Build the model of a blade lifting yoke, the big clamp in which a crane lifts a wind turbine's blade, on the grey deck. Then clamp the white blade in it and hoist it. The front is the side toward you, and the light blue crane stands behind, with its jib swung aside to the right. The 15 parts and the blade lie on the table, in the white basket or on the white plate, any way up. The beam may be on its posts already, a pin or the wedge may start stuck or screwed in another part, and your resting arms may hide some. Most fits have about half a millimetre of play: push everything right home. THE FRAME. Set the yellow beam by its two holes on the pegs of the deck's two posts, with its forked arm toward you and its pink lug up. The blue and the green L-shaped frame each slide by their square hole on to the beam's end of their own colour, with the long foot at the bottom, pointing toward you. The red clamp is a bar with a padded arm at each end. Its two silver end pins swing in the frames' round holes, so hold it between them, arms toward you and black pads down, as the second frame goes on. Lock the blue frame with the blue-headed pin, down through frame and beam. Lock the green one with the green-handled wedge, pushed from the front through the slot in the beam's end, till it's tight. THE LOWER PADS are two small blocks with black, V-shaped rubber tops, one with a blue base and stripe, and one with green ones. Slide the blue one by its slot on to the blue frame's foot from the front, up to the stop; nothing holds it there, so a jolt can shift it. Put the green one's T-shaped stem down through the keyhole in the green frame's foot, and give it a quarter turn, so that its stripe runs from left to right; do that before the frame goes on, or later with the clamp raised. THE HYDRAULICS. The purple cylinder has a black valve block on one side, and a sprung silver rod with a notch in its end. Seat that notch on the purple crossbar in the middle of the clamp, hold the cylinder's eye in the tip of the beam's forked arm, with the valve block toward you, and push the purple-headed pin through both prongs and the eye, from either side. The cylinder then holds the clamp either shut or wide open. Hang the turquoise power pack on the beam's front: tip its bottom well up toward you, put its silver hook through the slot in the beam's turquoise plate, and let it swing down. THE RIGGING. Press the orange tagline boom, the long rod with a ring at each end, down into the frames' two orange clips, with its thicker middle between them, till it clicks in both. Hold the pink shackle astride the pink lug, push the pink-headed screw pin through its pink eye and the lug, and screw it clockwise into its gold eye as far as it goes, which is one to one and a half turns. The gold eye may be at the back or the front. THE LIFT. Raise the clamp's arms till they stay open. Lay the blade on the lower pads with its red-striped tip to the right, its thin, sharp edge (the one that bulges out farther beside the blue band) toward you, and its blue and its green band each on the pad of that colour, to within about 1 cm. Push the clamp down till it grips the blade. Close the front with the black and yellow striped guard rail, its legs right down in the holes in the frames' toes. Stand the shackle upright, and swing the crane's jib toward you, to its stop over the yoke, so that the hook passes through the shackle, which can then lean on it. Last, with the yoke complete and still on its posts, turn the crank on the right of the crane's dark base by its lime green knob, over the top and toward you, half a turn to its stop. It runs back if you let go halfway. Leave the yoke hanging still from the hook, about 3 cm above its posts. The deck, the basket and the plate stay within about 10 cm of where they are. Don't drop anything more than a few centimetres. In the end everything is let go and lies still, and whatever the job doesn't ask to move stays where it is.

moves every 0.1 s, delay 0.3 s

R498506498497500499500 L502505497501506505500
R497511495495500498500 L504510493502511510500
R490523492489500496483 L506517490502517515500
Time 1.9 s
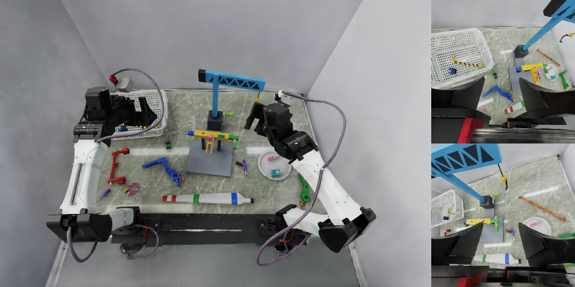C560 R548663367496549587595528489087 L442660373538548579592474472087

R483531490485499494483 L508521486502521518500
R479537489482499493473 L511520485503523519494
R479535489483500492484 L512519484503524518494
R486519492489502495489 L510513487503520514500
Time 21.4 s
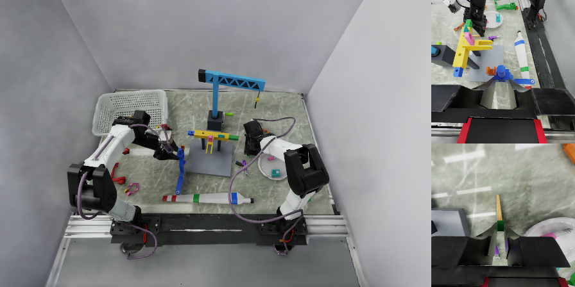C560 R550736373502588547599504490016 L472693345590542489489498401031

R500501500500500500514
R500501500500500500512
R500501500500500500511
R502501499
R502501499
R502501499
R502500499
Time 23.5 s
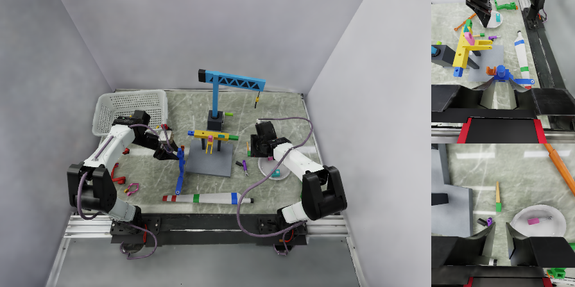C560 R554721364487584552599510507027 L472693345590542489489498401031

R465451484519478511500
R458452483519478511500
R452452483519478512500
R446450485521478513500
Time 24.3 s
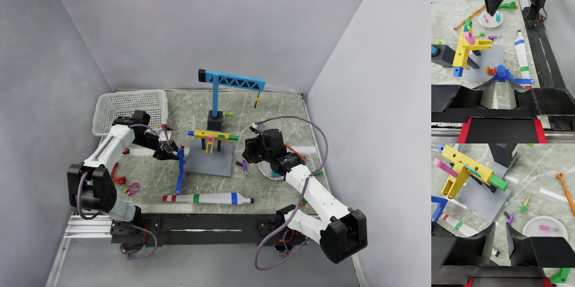C560 R537700353452562562586519548027 L472693345590542489489498401031

R453457496518487513500
R452459495518487513500
R453461495517487512500
R451463495517487512500
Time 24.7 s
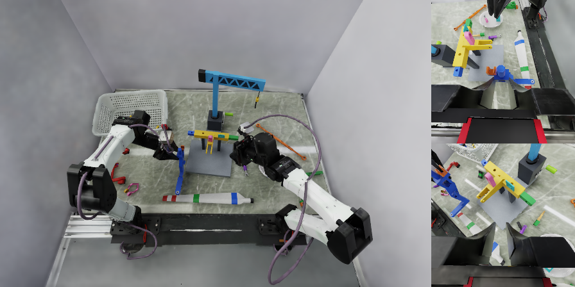C560 R523693349437550559575518564027 L472693345590542489489498401031

R451462496518487513500
R453462496517488513500
R452461496518487514500
R451460496518487514500
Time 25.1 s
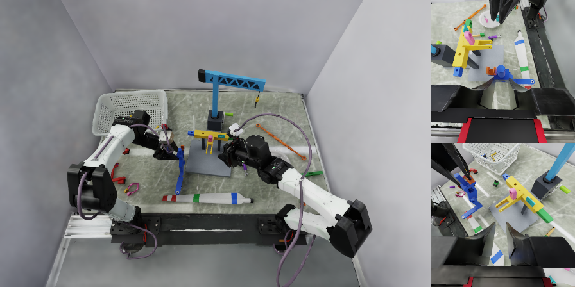C560 R510689346426540554564516576027 L472693345590542489489498401031

R454460495517487514500
R457460495516488514500
R461456495516489515500
R464454495515490515500
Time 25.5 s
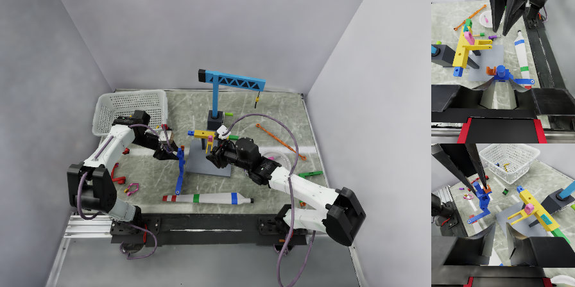C560 R498688345418532548554511584027 L472693345590542489489498401031

R468454495514490514500
R472454495513491514500
R475453496512492514500
R476454495512492513500
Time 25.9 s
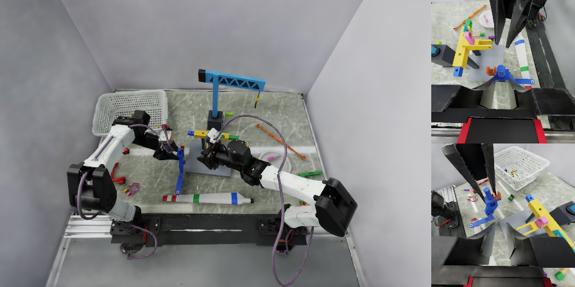C560 R490689344414526543547508588027 L472693345590542489489498401031

R477456495511493512500
R480457495510493512500
R480459495510494511500
R481460495509494511500
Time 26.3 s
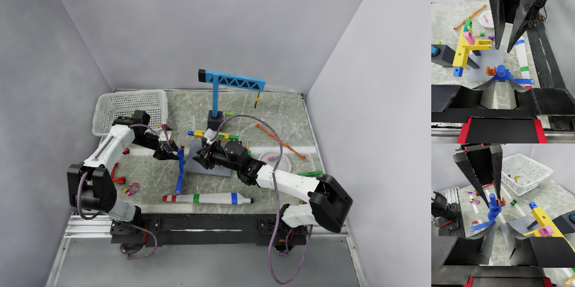C560 R485688344411522540542505590027 L472693345590542489489498401031

R482461495509494511500
R485461495508495510500
R487461495508495510500
R488461495507496510500
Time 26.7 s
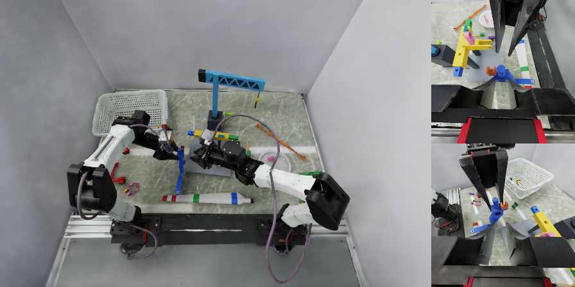C560 R483687344410519538540504592027 L472693345590542489489498401031

R488461495507496510500
R488462495507496510500
R490466496506497509500
R495476498505498506500
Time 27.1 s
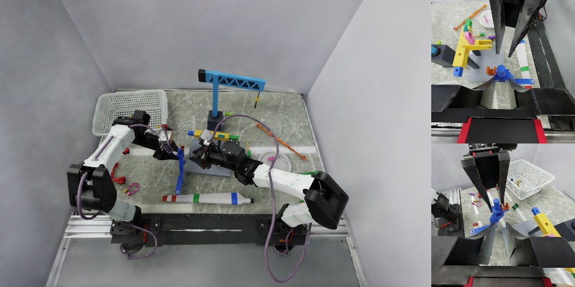C560 R482687343409518538539503592027 L472693345590542489489498401031

R499488499502499503500
R501495499
R502497499
R502497500
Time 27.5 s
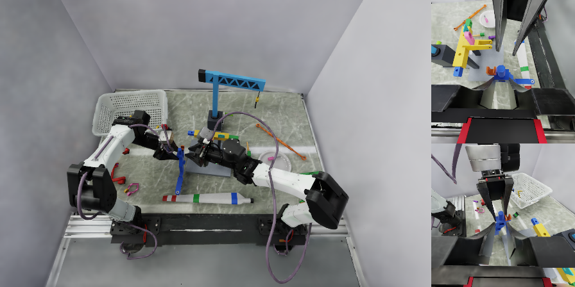C560 R479679343407509536536501593027 L472693345590542489489498401031

R502498500
hold
hold
R501502501
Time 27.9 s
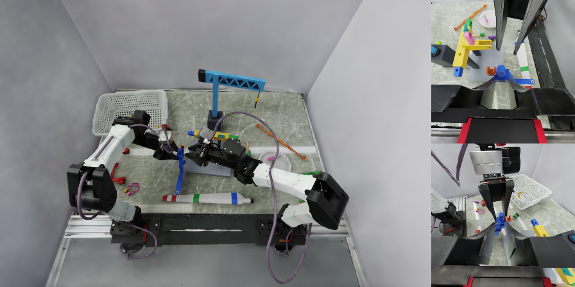C560 R479678343407508535535500594027 L472693345590542489489498401031

R501502500
R501503501
R501503501
R501503501
R500502500
R500502500
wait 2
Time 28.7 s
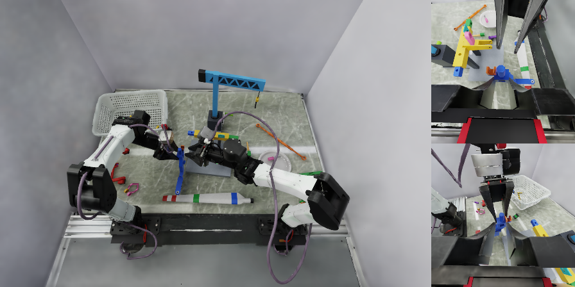C560 R479677342407508535535500594027 L472693345590542489489498401031

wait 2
R497500501
R493501502500500501500
R490503504
R486507506
R483511508
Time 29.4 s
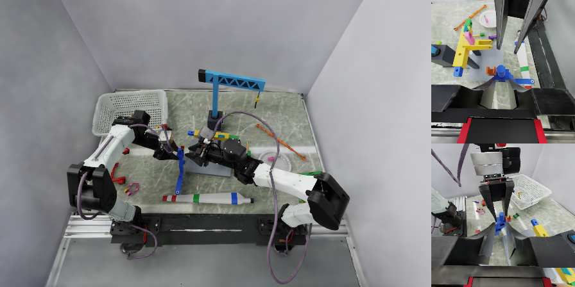C560 R479677342407508535535501594027 L472693345590542489489498401031

R483510507
R486506505
R488503504
R488502504
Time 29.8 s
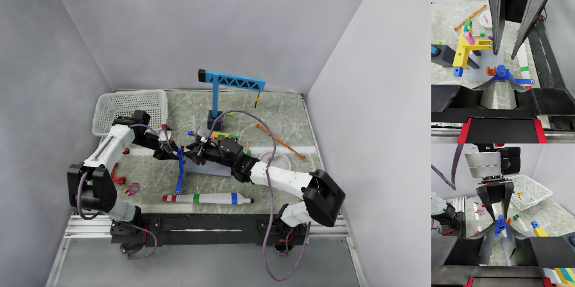C560 R476678344407509535535501594027 L472693345590542489489498401031

R487503504
R489505504
R490505504
R490504504
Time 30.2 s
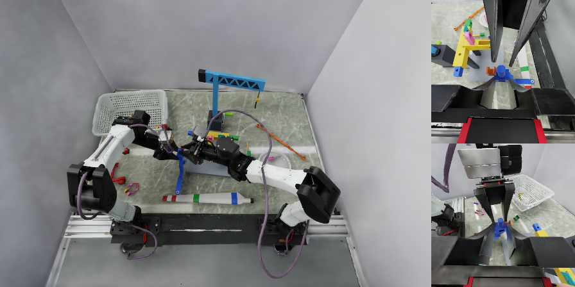C560 R473679345406509534534501594027 L472693345590542489489498401031

R491503504
R493503503
R495504503
R496504503
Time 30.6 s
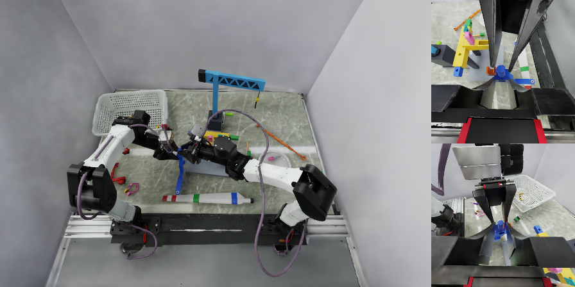C560 R471680346406509534534501594027 L472693345590542489489498401031

R496504503
R496504503
R497504502
R498502502
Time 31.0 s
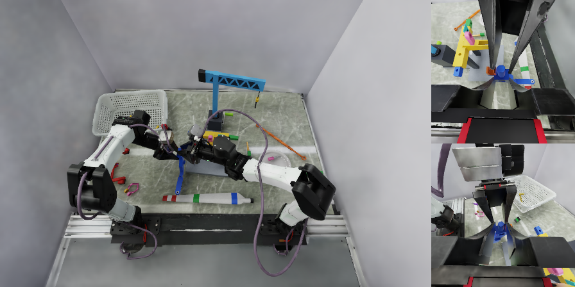C560 R471680346406509534534501594027 L472693345590542489489498401031

hold
hold
hold
hold
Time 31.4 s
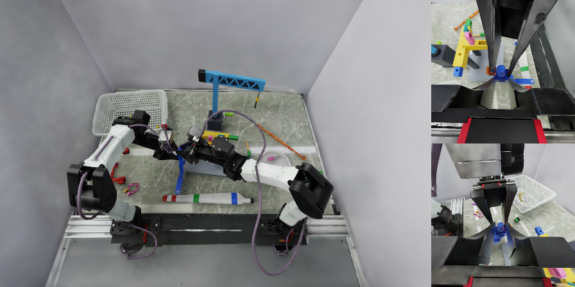C560 R470681346407508535535500594027 L472693345590542489489498401031

hold
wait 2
R500501499499499500473
R500501499499499499473
R500501499499499499483
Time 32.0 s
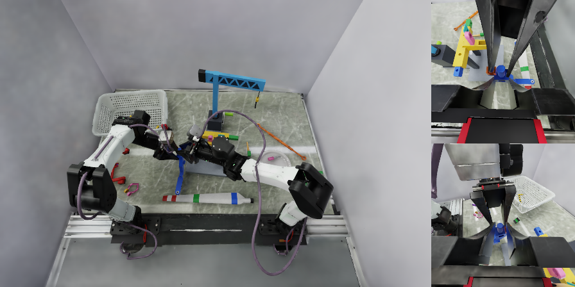C560 R470680346407508535535500594027 L472693345590542489489498401031

R501501500500499499486
R501501500500499499486
R501502500500500499486
hold
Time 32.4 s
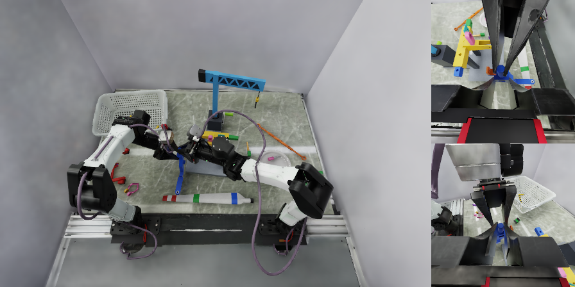C560 R470680346407508535535501594014 L472693346590542489489499401031

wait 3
R501499500
R501498500499500499490
R501494500
R502491499
R502486499
R502481498
R503476498
R503470498502499502490
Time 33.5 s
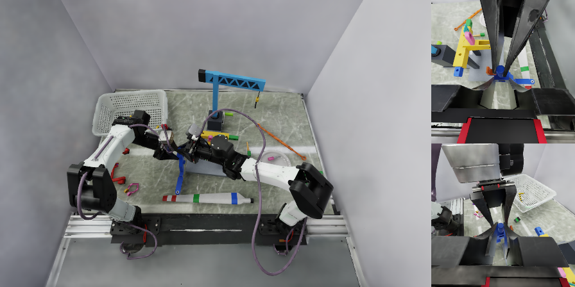C560 R469680346407510535535501594014 L472693346590542489489499401031

R504467498503499504490
R503464498504499505490
R503465498504499506490 L498502500
R503466499505499507490 L498503500
